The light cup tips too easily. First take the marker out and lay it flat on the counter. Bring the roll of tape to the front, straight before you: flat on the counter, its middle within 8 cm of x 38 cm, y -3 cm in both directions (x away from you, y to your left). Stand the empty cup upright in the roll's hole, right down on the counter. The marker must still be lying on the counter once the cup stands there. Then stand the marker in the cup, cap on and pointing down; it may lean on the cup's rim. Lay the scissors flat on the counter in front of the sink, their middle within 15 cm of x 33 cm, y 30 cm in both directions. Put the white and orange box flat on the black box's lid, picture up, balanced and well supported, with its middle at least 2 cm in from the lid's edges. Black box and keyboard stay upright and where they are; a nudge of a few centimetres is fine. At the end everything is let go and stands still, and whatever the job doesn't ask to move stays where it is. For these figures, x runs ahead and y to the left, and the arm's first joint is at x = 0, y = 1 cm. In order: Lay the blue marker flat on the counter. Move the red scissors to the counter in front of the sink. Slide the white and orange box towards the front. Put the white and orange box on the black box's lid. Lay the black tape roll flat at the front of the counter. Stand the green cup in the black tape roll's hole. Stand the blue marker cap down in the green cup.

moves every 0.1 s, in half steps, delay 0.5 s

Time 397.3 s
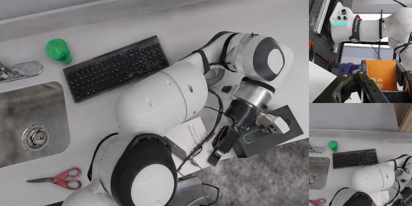C575 R540648250452518414492402484041e491605246

R557502539498462501490
R557504539498460501490
R556502540500460500490
R554502541500460500490e482484500
R556502537500462500490e482472497
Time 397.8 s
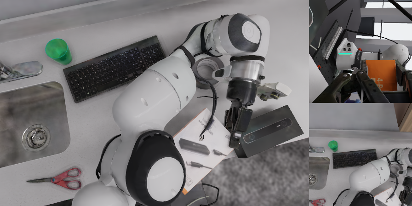C575 R555648260485519403499402481041e493611247

R559502535501462502490
R557504536501462502490
R552504538500460500490
R552506538500460500490
R555504536500460500490e476450486
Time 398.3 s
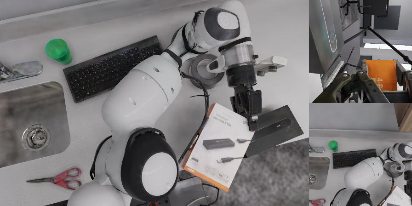C575 R570648271521519404505402482041e489611247

R557506536500460500490e486448483
R556510537503460500490
R555512536503462500490
R546512532500466500490
R530508522500476500490
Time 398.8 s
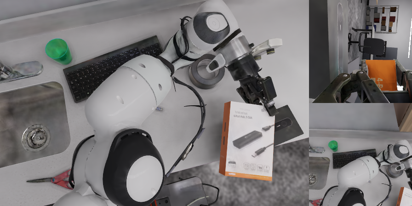C575 R584648282554519418512402485041e482603246

R521516514502486499490e511484494
R513524510502490499490e515490496
R513530510500490500490
R512524508500492500490
R505516506
